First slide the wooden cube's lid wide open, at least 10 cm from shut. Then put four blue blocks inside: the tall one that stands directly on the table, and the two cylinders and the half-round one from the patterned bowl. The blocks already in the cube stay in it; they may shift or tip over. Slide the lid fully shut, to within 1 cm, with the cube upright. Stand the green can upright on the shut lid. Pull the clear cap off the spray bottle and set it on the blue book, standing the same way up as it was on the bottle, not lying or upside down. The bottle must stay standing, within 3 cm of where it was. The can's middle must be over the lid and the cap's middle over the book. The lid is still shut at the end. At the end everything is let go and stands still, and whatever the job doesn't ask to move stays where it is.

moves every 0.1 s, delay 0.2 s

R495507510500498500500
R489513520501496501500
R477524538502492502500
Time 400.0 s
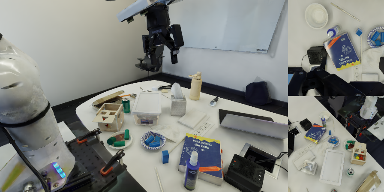C525 R515529366516598486439521576087e399445319

R467533552503489502500
R459540560503488502460
R454543563503488502460
R452544563503488503460
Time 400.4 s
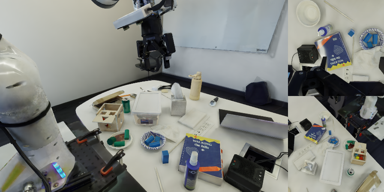C525 R507537378515598488431519570085e401445319

R451543562503488503460
R452543562503488503460
R453543562503488503460
R453544562502488504460
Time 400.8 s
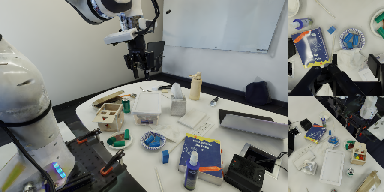C525 R492550396513599492421515559046e404443322

R452545563502488504464
R452545564502488504474
R452546564502488504484
R453546565502488505493
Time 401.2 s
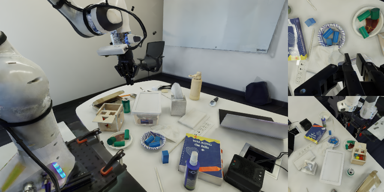C525 R478562414511599496413512548007e411442330

R453545566501488505500
R454544569501488505500
R454544571501488506500
R454545571501488506500
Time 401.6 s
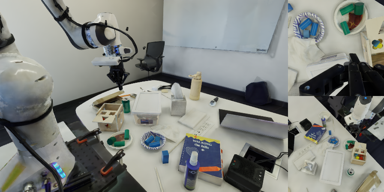C525 R463576431508600498407508535000e420442344

R454546571500488505500
R457544566500489505500
R460542562500490504500
R470534550500492503500
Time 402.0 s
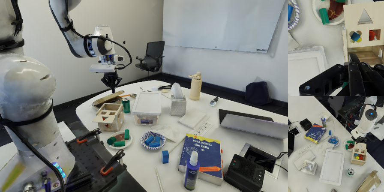C525 R448588448503600499402503522000e427446361

R478526539500494502500
R488515526501497501500
R495506517
R499501512
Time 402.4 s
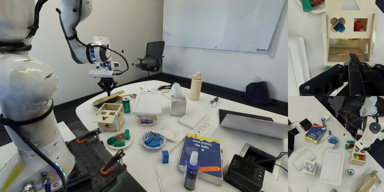C525 R440597459499600499401499514000e432452373

R500498509
R500497508
R500498507
R500498506
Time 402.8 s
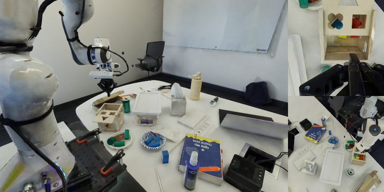C525 R440598461499600499401499514000e433453375

R499500504
R499501502
hold
hold
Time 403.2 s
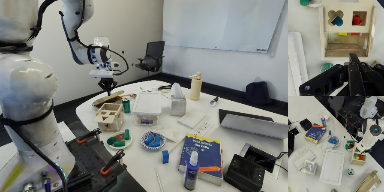C525 R440597462500600500401500514000e433453375

hold
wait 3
R501514504
R502529508
R501550507
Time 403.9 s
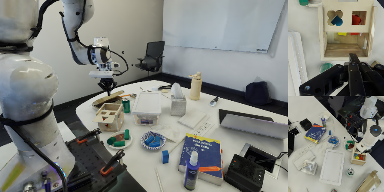C525 R439598462500600500401500514000e434455377

R501566506
R500571500
R500569496
R499549485
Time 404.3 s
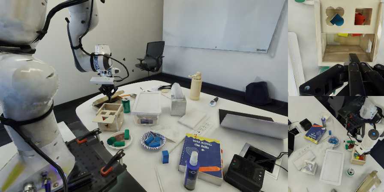C525 R439613463500600501401500514000e436461385

R499530475
R498511469
R498500463
R498494461
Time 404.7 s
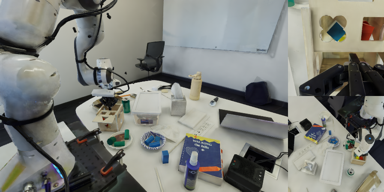C525 R438627458499600500401499514000e438468392

R498491459
R499489467
R501488475
R502488483
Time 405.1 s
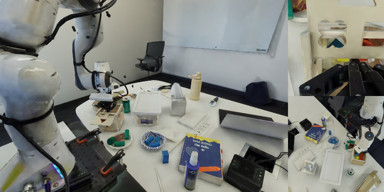C525 R437629450498600500401498514000e438468392

R502489487
R502490489
R502491489
R502491491
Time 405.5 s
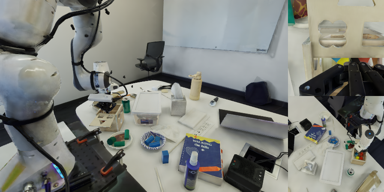C525 R436628449499600500401499514000e437466390

R502493493
R501496496
R500499498
hold
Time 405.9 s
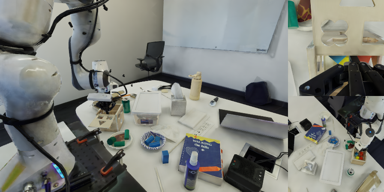C525 R437625446500600500401500514000e436464389

R500502501
R500502502
R500502502
R500502502
R500502502
R500502502
R500502502
R500502502
R500490502
R500477503
R507462502
R514449500499499500500
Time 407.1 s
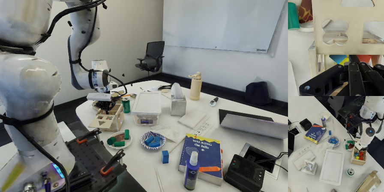C525 R437624446500600500401500514000e436462386

R535454482499497500540
R552463464499495500540
R563478446499494500540
R566488437499494501538
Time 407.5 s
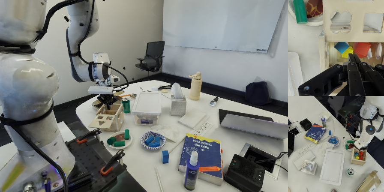C525 R444613446501600500401501513012e438457379

R564495436500494501529
R562498439501493501520
R561500442502493501510
R562501443502493500500
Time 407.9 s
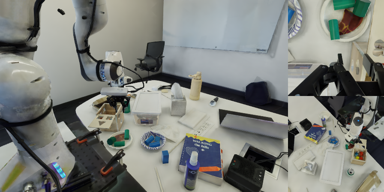C525 R466612428500600498400500508049e444454369

R563503444502493500500
R564505444502493500500
R564508445502492500500
R564512446502492500500
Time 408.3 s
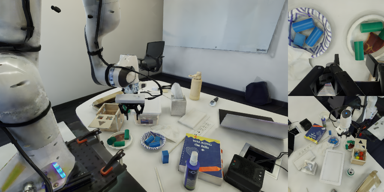C525 R485614410500600498400500503050e452454361

R565516448502492500500
R567519451502492500500
R565521456502492500500
R561522460501492500500
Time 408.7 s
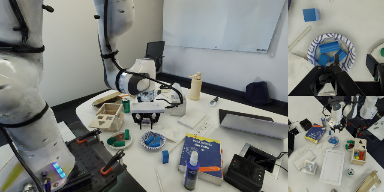C525 R504616392500600499400500497050e460456354

R548520470501493500500
R537517478501494500500
R522512490501495500500
R513507497501496500500
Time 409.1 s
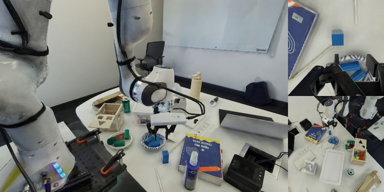C525 R519621380500600499400500493050e468460349

R508504501501497500500
R506502502
R505501501
R505501501
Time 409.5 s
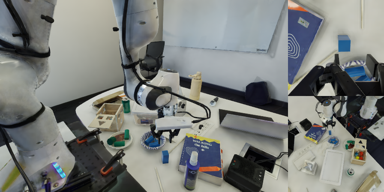C525 R521623379500600499400500492050e470462348

R504502501
R503502501
R501502501
hold
